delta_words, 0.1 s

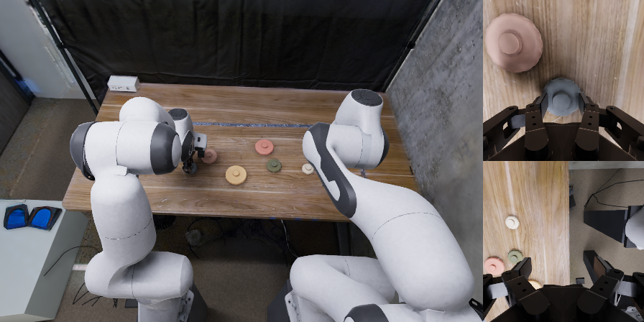R 281 797 478, -3 100 0, -5 0 -100, 85. L -198 1080 672, 0 100 0, 0 0 -100, 43. Camera 1114, 2 84 54, 100 -2 0

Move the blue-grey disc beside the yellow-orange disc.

L left 1 down 2 away 1 tipaway 0 close 4
